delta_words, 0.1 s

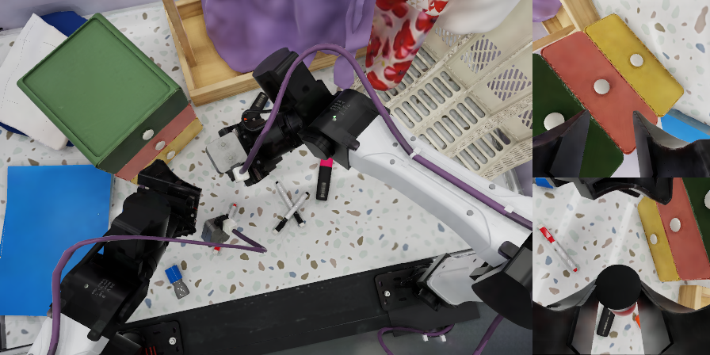R -67 585 134, -80 51 -30, -47 -24 85, 39. L -188 609 114, 13 69 71, -24 72 -65, 46. Camera 758, 0 98 18, 100 0 0

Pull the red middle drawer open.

R right 45 up 16 away 11 tipaway 11 cw 1 tipright 8 close 39 L right 6 down 25 away 25 tipnear 1 cw 8 tipleft 11 close 1
